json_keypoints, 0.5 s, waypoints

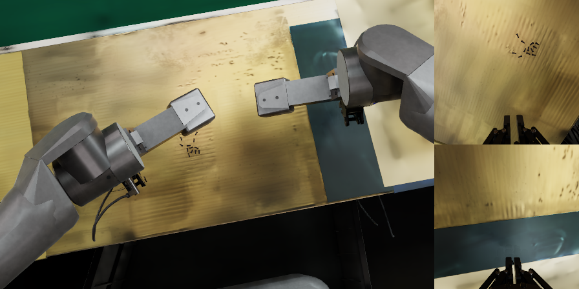R 496 -246 31, 10 -9 -99, 99 -9 11, 3. L 456 101 44, 11 -3 -99, -92 -37 -9, 9. Camera 298 -6 968, 17 -3 -98, -19 -98 0
{"right": {"points": [483.8, -236.1, 149.7, 484.1, -245.2, 29.5, 506.9, -247.3, 31.9]}, "left": {"points": [443.1, 103.9, 163.2, 442.7, 95.2, 42.6, 469.8, 106.1, 45.3]}}

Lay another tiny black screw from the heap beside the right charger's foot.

{"right": {"points": [488.5, -296.5, 138.8, 493.1, -308.4, 19.1, 512.5, -312.3, 21.9]}, "left": {"points": [481.8, 5.6, 139.9, 482.8, -16.4, 21.1, 503.5, 3.4, 21.1]}}
